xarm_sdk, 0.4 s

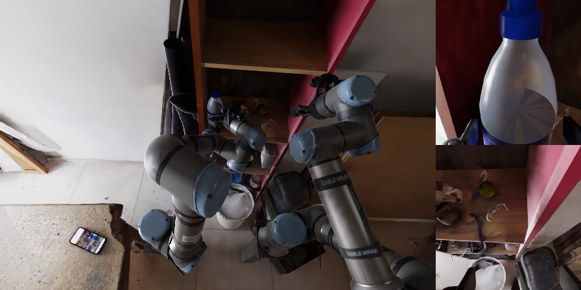R 376 -306 531, 47 0 -88, -1 -100 0, 88. L 524 34 369, 76 53 -38, 57 -82 0, 87. Camera -164 28 1165, 53 0 -85, 3 -100 2
right.set_servo_cartesian([376.0, -306.3, 531.1, -179.9, -28.1, -0.7])
right.set_gripper_position(850)
left.set_servo_cartesian([524.1, 34.4, 368.8, 179.6, -67.9, 35.0])
left.set_gripper_position(847)

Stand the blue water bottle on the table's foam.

left.set_servo_cartesian([541.6, 47.0, 360.2, 179.8, -67.8, 34.8])
